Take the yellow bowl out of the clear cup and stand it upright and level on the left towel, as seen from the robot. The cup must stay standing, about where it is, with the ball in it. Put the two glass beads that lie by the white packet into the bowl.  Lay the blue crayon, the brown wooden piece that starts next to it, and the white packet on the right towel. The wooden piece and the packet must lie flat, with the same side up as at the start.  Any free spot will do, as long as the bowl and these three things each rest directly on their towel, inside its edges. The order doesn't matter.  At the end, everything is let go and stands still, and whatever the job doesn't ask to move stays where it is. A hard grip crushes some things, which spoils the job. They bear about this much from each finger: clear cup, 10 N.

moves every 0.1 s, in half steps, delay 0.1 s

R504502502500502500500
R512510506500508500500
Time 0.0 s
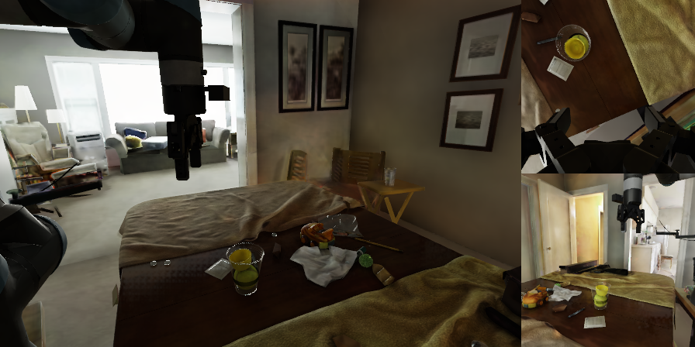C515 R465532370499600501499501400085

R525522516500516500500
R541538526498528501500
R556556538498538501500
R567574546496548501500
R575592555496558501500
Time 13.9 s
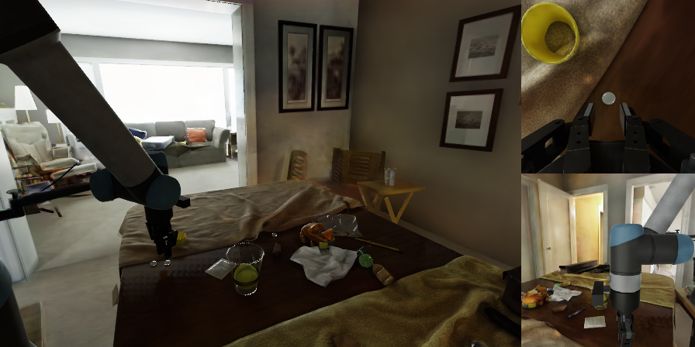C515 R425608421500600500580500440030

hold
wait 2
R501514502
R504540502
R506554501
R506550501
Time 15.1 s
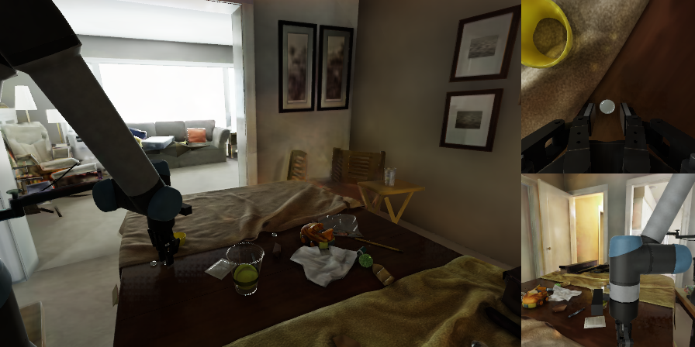C515 R426614421500600501580500440030

R499504498
hold
hold
hold
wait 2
R500500500500500500470
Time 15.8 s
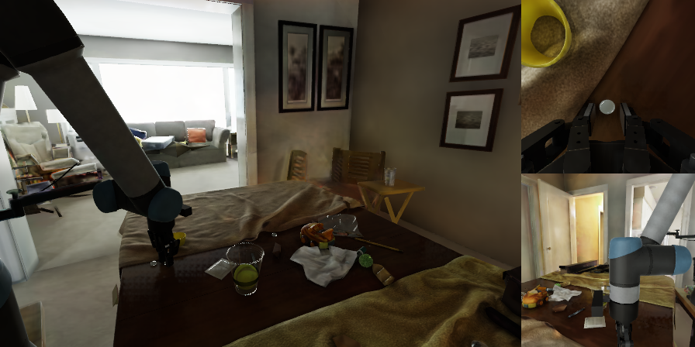C515 R426615421500600500580500440030

R500500500500500500470
R500500500500500500470
hold
R500484500500500500483
R500468500500500500483
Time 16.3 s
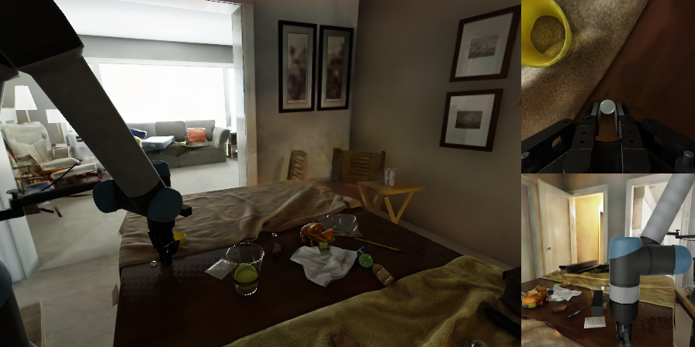C515 R426615421500600500580500440017

R503446536500500500483
R505426573
R505412606
R507404627
R507400640
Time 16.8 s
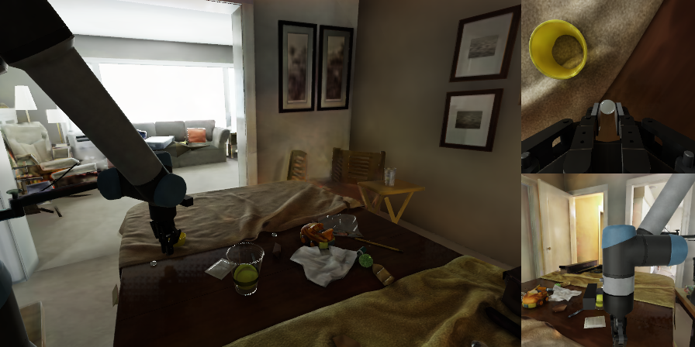C515 R426608427499600500580500440017

R506398646
R505422612
R503446577
R502468544
R500484523
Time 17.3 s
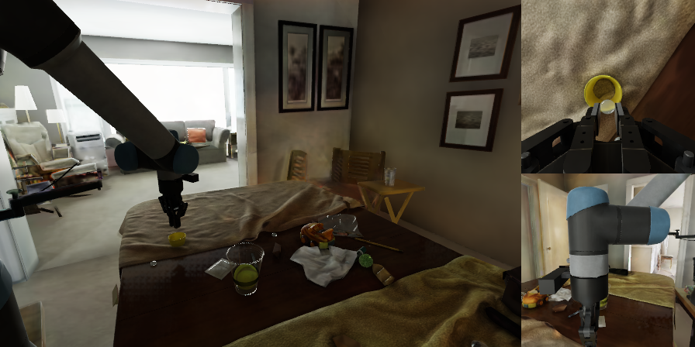C515 R427595445500600500580500440017

R502492512
R501498504
hold
hold
R500502497
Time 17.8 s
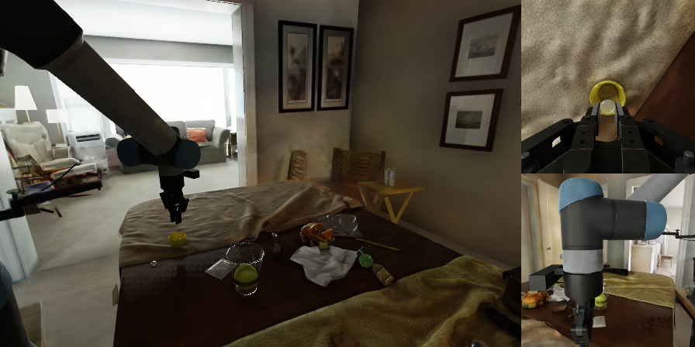C515 R427593448500600500580500440017

R500502497
R500502497
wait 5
R501526502
R501576502
R500602500
R500592500
R499566498
R499540498
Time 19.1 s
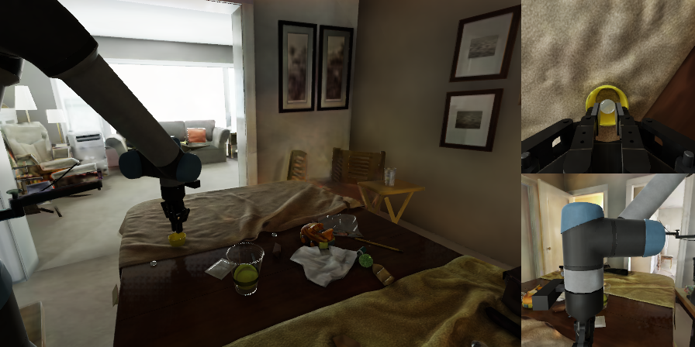C515 R427603448500600500580500440017

R499520498
R500510500
R500506500
hold
hold
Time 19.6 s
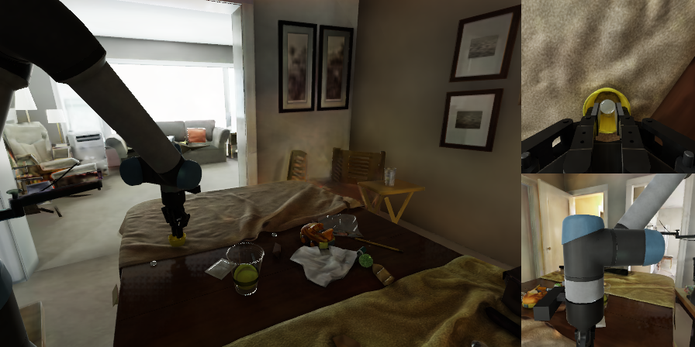C515 R427606447500600500580500440017

hold
hold
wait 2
R500498500500500500514
R500498500500500500506
R500482500500500500506
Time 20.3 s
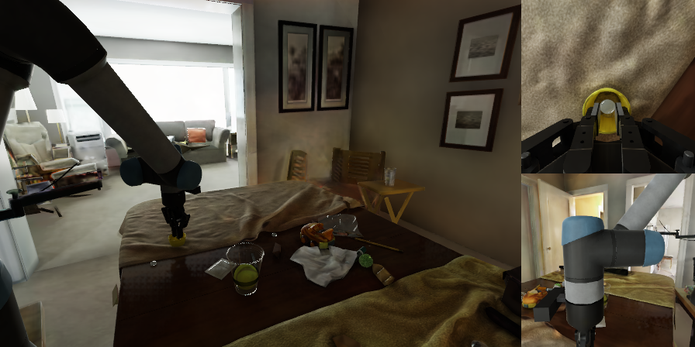C515 R427607447500600500580500440017

R500466500500500500506
R501446502500484500507
R501432502502466499506
R501442502502468499507
R501458502502474499507
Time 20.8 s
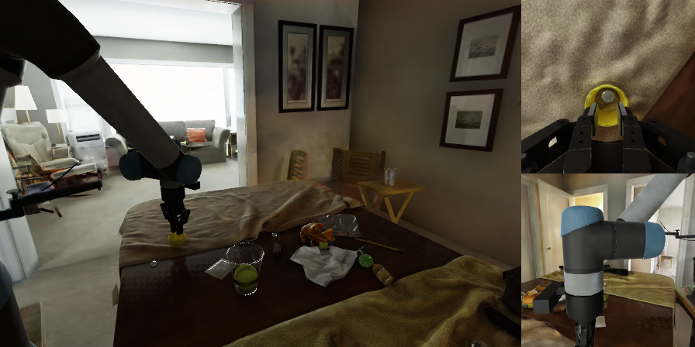C515 R427602447500600500583500444026

R501472502502484499500
R501484502500492500500
R501490502
R501492502
R501494502
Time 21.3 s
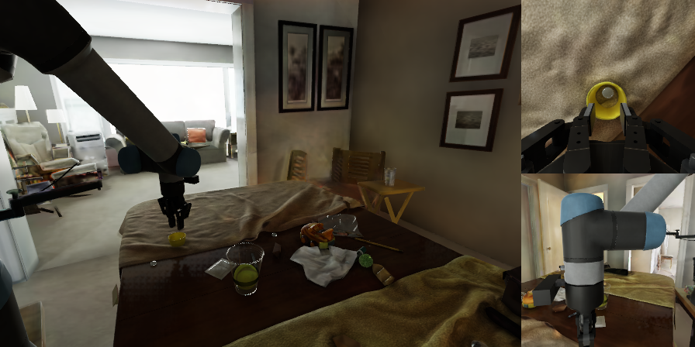C515 R427598447500600500588500452030

hold
hold
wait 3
R498504497500498500500
R493508488500488500500
R487516474500476500500
